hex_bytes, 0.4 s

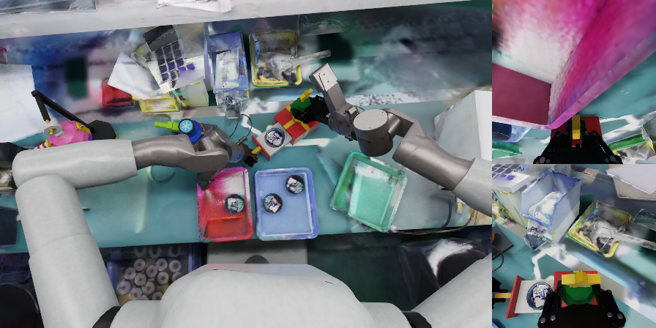R 139 706 370, -45 66 60, 80 -1 61, 50. L -10 816 259, 33 91 25, -61 0 79, 12. Camera 855, -3 96 27, 100 4 0

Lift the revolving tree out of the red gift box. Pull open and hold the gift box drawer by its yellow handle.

7D0807828800800800E60800800800800800800FFF
